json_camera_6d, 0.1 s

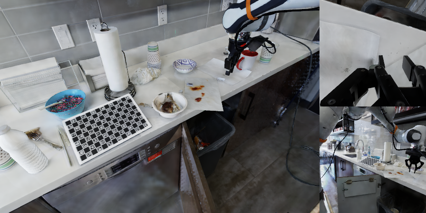R 356 -178 862, 2 77 64, -66 49 -57, 34. Camera 530, -5 -75 -65
{"arm": {"position": [0.356, -0.178, 0.862], "rotation": [0.749, 0.410, -0.520, -0.662, 0.491, -0.566], "gripper": 0.034}}

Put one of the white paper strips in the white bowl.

{"arm": {"position": [0.351, -0.180, 0.920], "rotation": [0.784, 0.374, -0.495, -0.618, 0.536, -0.575], "gripper": 0.034}}
